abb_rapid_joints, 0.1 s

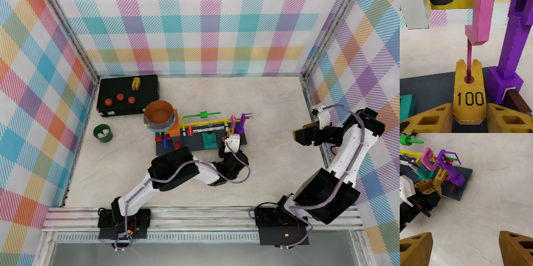R joints -41 77 74 -82 -50 -64, 256 -355 241, 54 54 -64, 51 -82 -26, 57. L joints -69 136 74 40 -61 -21, 327 -128 55, 98 -10 -19, -10 -99 2, 27. Camera -163 1 960, 50 1 -87, -1 -100 -1
T_ROB_R: MoveAbsJ [-40.8,77.2,73.9,-81.9,-50.0,-63.9], vmax, fine, tool0;
T_ROB_R: g_MoveTo 57.3;
T_ROB_L: MoveAbsJ [-68.9,135.6,73.6,40.0,-60.9,-20.7], vmax, fine, tool0;
T_ROB_L: g_MoveTo 27.4;

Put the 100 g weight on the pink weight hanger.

T_ROB_R: g_MoveTo 57.6;
T_ROB_L: MoveAbsJ [-67.9,137.1,74.7,40.3,-59.6,-19.5], vmax, fine, tool0;
T_ROB_L: g_MoveTo 0.0;
